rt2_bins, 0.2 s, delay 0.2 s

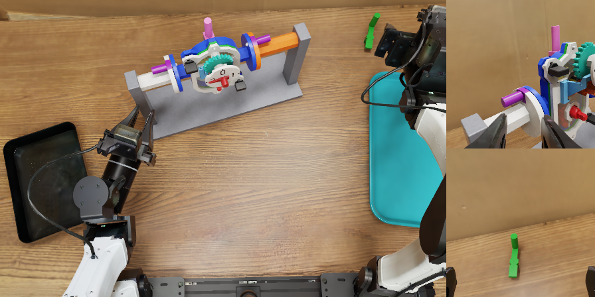R 525 -355 217, 91 -17 -38, -21 -98 -5, 93. L 332 203 257, 93 -34 13, -32 -94 -13, 26. Camera 30 42 908, 33 2 -94, -2 -100 -2

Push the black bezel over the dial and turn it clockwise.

0 102 102 118 119 104 111 1 128 129 129 128 129 128 181
